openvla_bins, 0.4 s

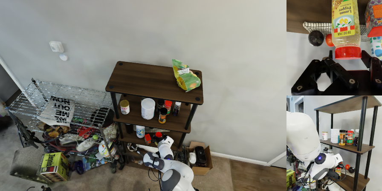R 132 340 1452, -11 -27 96, -99 10 -9, 66. Camera 1469, 0 -65 -76

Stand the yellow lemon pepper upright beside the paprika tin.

127 128 127 128 127 129 254
